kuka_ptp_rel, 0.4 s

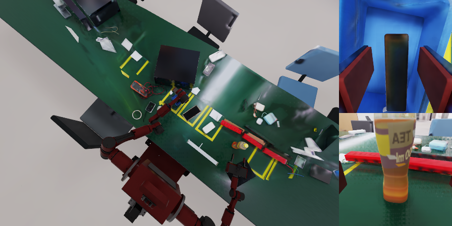R joints 108 -39 -107 -97 68 17 -14, 556 -440 133, 93 34 -14, 34 -94 -1, 92. L joints -143 -111 91 -54 13 97 -6, 696 268 67, 20 -3 -98, -13 -99 0, 40. Camera 288 94 1472, 15 12 -98, 62 -79 0

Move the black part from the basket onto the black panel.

R: GRIP(91.6)
L: PTP_REL {A1 0.62, A2 0.09, A3 0.03, A4 0.28, A5 0.06, A6 -0.85, A7 0.00}
L: GRIP(39.2)
